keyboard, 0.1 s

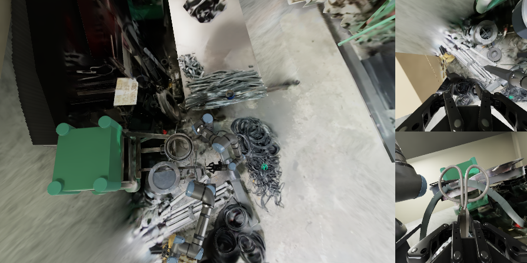R 99 2176 234, -100 -1 -2, -2 31 95, 27. L -173 1788 -473, 0 100 0, 33 0 95, 60. Camera 2182, 0 96 29, 100 0 0

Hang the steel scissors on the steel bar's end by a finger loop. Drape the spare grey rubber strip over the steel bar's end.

R> x26 L> x1
